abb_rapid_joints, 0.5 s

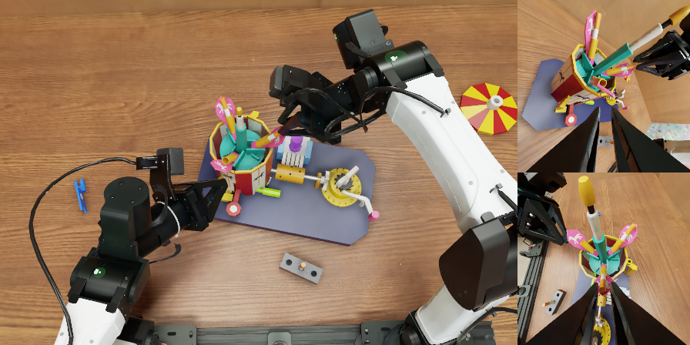R joints 19 105 96 -65 -41 -58, 343 -13 225, -1 69 -72, 99 -8 -9, 17. L joints -14 46 26 -10 30 -36, 252 101 191, 61 -66 -44, -21 -67 71, 16. Camera 30 36 886, 33 -1 -94, -2 -100 0
T_ROB_R: MoveAbsJ [19.0,104.8,96.5,-64.5,-41.3,-57.6], vmax, fine, tool0;
T_ROB_R: g_MoveTo 17.2;
T_ROB_L: MoveAbsJ [-14.1,45.8,26.0,-10.0,29.6,-36.3], vmax, fine, tool0;
T_ROB_L: g_MoveTo 16.5;

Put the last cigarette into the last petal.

T_ROB_R: MoveAbsJ [12.6,104.0,104.1,-77.1,-42.3,-63.6], vmax, fine, tool0;
T_ROB_R: g_MoveTo 16.8;
T_ROB_L: MoveAbsJ [-24.5,49.9,32.8,-22.6,23.2,-28.1], vmax, fine, tool0;
T_ROB_L: g_MoveTo 16.3;
